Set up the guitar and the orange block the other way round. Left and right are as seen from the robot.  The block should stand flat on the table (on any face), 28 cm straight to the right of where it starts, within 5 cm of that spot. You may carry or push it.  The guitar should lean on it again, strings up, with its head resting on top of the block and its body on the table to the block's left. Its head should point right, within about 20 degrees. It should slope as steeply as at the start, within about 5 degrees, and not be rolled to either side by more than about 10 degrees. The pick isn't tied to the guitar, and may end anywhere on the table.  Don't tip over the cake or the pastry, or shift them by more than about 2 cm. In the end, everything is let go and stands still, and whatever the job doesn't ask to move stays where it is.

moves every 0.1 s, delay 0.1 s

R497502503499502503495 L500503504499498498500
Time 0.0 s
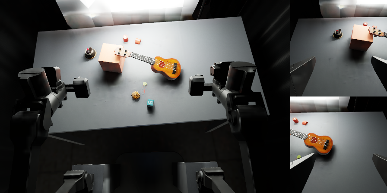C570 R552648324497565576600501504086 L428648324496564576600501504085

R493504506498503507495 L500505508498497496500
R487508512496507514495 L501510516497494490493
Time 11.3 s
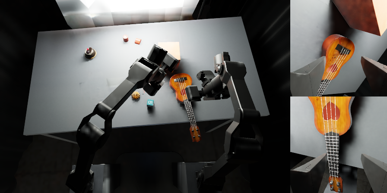C570 R556695318476597499596524512053 L524693342550582527560444557050

R555461504525518487500 L535519444502532507500
R552463504524517488505 L530518452502528506500
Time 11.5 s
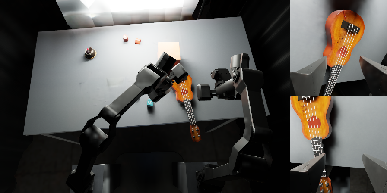C570 R567687319486597519599513504057 L531695330552584516574447541050

R550464504523516489500 L525517459502524505500
R537473503517512492500 L515510476501515503500
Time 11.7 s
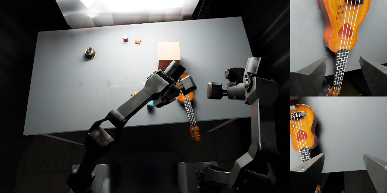C570 R577680320497593536600506494059 L537699321551586507582449525050

R525482502512508495500 L507505488501508501500
R510493501505503498500 L502502496
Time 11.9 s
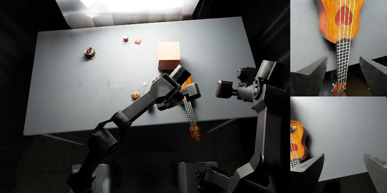C570 R584675321505589546599501486059 L539701316550587503585450516050

R503498500
hold
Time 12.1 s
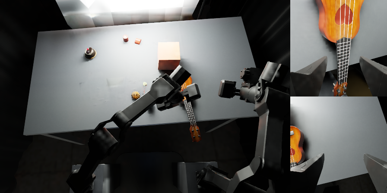C570 R586673321507587549599501484059 L539701316550587502585450516050

hold
hold
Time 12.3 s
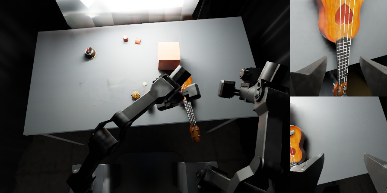C570 R586673321507587549599501485059 L539701316550587502585450516050

hold
L502503500
L504506500
L507512500500500500496
L510517500
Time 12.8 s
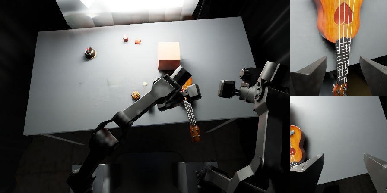C570 R586674321507587549599501485059 L540703316550587502585450515049

L511518501
L510518501
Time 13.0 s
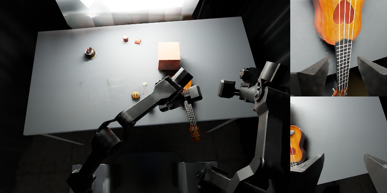C570 R586674321507587549599501485059 L542706316550587502585450515043

L509514501
L508514501
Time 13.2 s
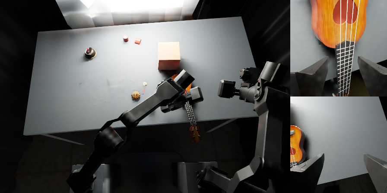C570 R586674321507587549599501485059 L544710316550587502585450515044

L506510501
L505506500
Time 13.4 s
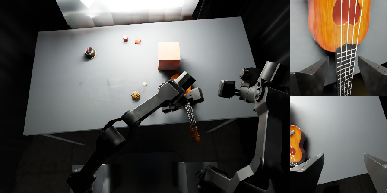C570 R586674321507587549599501485059 L546712316550587502586450515044

L502502500500499500460
L501499501500499499460
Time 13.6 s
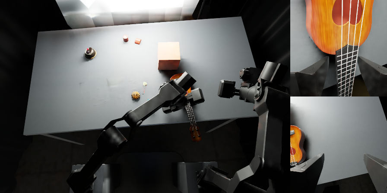C570 R586674321507587549599501485059 L546713316550587502585450515037

L500500501500500500470
L500501501500500500474
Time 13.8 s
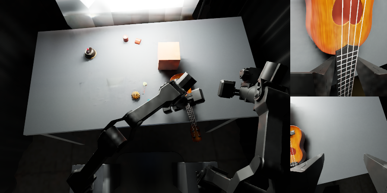C570 R586674321507587549599501485059 L546714316550587502585450516027

L500500501500500500474
L500500500500500500474
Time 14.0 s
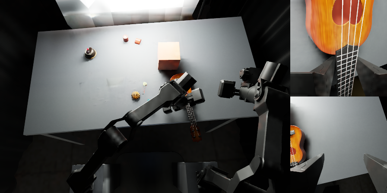C570 R586674321507587549599501485059 L547714316550587502585450516027

hold
hold
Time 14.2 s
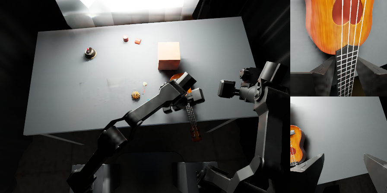C570 R586674321507587549599501485059 L546714316550587502585450516026

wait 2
L500495500
L499491499
L494482498499497500490
